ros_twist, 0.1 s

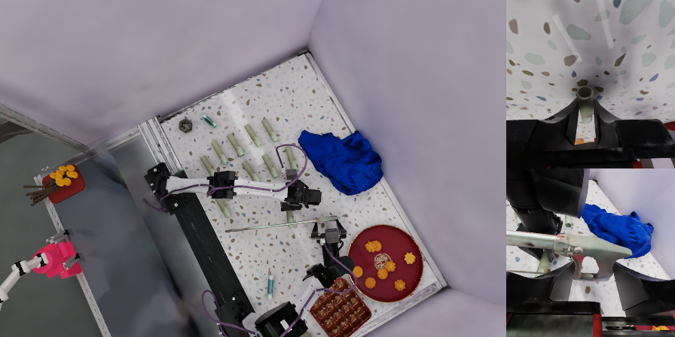R 459 -147 133, 47 86 -18, 88 -44 20, 70. L 380 -36 19, 0 1 -100, 89 -45 0, 25. Camera 219 -13 1434, 9 13 -99, 84 -54 0

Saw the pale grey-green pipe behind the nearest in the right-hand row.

right_twist: {linear: {x: -0.003, y: -0.002, z: -0.023}, angular: {x: -0.02, y: 0.05, z: -0.01}}
right_gripper: {position: 0.030}
left_twist: {linear: {x: 0.000, y: 0.000, z: 0.000}, angular: {x: 0.00, y: 0.00, z: 0.00}}
left_gripper: {position: 0.000}
